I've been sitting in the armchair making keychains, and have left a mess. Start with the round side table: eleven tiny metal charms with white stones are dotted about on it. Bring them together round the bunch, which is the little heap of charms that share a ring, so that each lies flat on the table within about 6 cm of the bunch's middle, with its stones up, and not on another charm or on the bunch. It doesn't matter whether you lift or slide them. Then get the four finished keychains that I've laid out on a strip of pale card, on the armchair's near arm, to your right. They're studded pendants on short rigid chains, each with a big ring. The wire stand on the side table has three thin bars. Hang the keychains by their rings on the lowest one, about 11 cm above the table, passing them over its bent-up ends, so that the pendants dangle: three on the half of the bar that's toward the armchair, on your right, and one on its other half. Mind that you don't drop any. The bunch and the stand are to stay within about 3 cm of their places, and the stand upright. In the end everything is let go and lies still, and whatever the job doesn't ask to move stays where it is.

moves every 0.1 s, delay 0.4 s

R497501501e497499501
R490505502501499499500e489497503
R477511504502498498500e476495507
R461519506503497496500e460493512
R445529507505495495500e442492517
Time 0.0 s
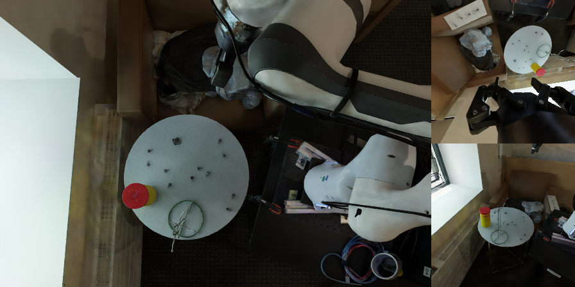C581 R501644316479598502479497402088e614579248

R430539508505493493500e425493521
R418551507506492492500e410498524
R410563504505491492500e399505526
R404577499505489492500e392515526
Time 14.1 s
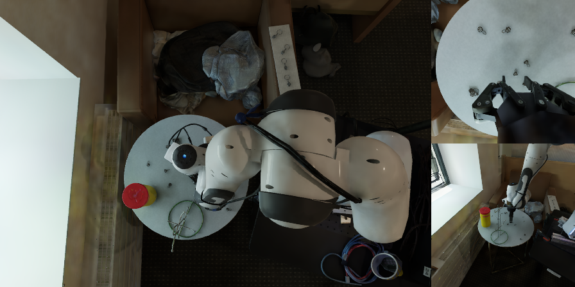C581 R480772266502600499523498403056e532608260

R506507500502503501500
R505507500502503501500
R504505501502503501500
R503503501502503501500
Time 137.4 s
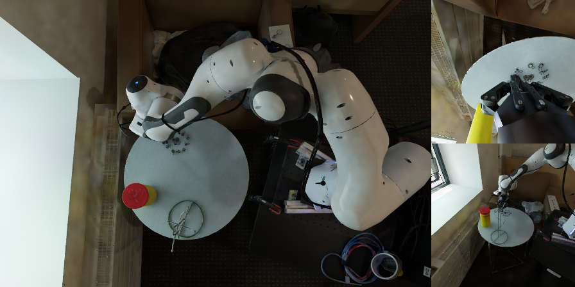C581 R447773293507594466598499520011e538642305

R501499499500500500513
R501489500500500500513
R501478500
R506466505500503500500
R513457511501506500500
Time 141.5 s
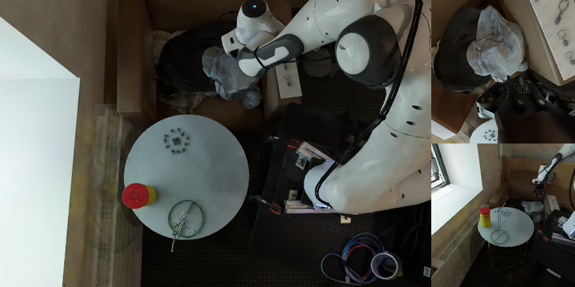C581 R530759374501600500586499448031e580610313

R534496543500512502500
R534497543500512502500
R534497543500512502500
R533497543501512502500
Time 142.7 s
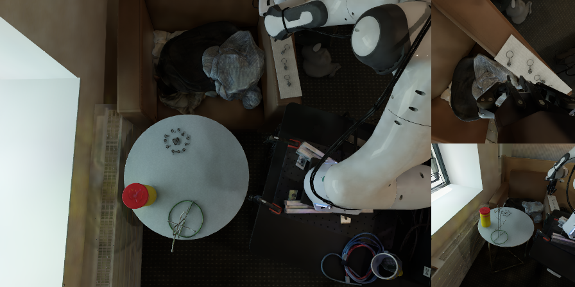C581 R562760403502600499567498426031e592619320

R499509514502506501500
R499506514503506501500
R499504514503506501500
R499502513503505500500
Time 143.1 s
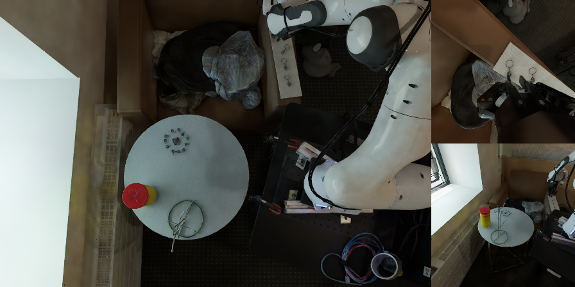C581 R564768405501600497565497424031e593625323

R499504513503505500500
R499506513503505500500
R499507512503505500500
R500507512503505500500
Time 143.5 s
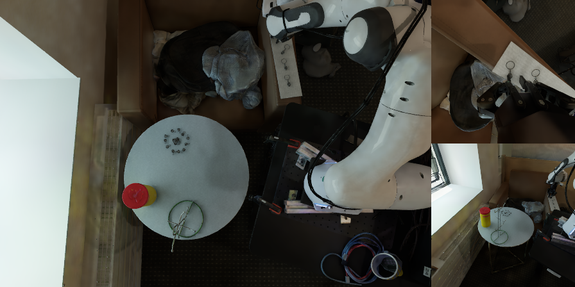C581 R564771406501600497564497423031e593628324

R500507512503505500500
R500507512503505500500
R500507512503505501500
R500507512503505501500
R500507512503505501500
R500507512503505501500
R500507512503505501500
R500498506503505501500
R500489500503505501500
R500486503503505501500
R499483506503506500500
R499485509503506500500
R498487512502506500500
R498491511502505500500
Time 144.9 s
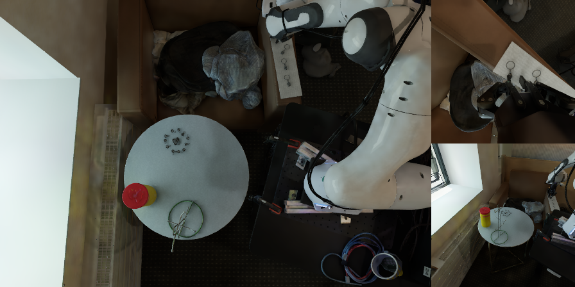C581 R564771406501600498564498424031e592628324

R498495510502505500500
R499496509502505500500
R499499509502505500500
R499502509502505500500
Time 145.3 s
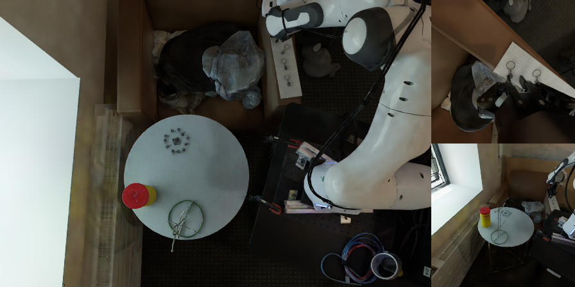C581 R563770407501600498564498423031e592628324

R499504509502505500500
R499503510502505500500
R499502510502505500500
R499502510502505500500
R499502510502505500500
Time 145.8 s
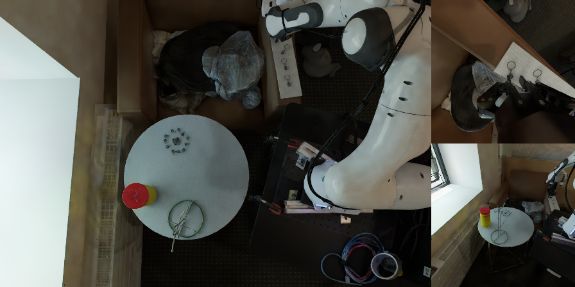C581 R563771407501600498564498423031e592628325

R499502510502505500500
R499501510502505500500
R499501510502505500500
R499501510502505500500
R500495510502505500500
R500489510502505500500
R499488513502505500500
R498488516502505500500
R498489515502505500500
R498491513502505500500
R498495511501505500500
R498498510501505500500
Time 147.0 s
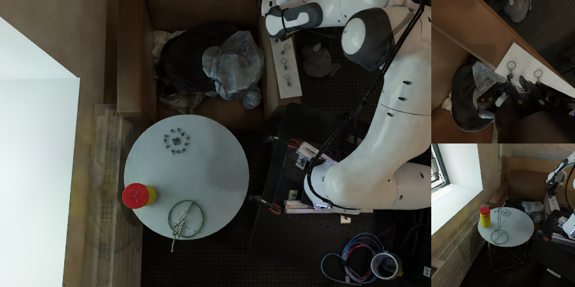C581 R563770408501600498564498423031e592628325

R498500510501505500500
R498502510502505500500
R498503510502505500500
R499502510502504500500
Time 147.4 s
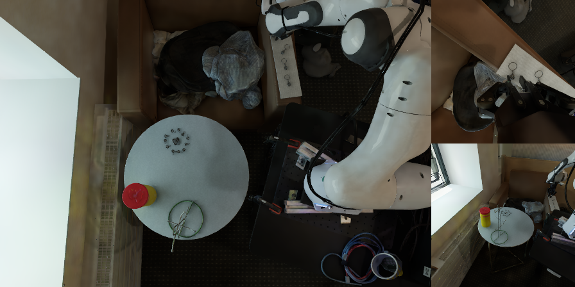C581 R563770409501600499564498423031e592629325

R499501510502504500500
R499500510502504500500
R499500510502504500500
R499500510502504500500
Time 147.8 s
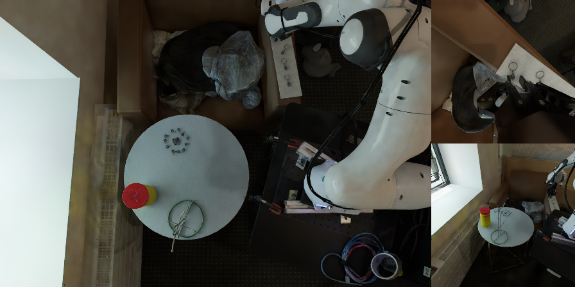C581 R563771408501600498564498423031e592630325

R499500510502504500500
R499500509502504500500
R499500508502503500500
R499500505
R499500503
